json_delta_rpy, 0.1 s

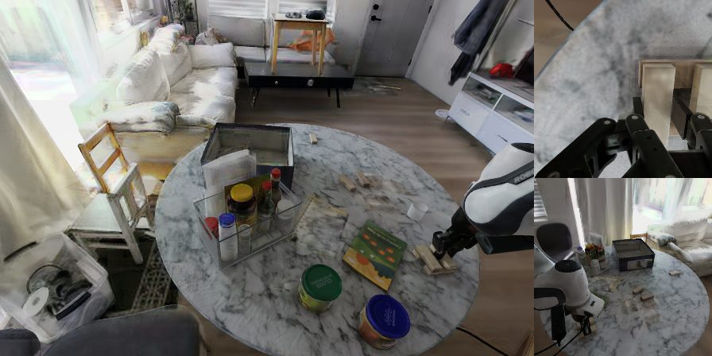R 384 -219 31, 0 0 -100, 50 87 0, 32. Camera 380 449 609, 58 -51 -63, -62 -78 6

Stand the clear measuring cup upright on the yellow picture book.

{"arm": {"position": {"x": 1.0, "y": -0.5, "z": 8.7}, "grip": 0.44}}
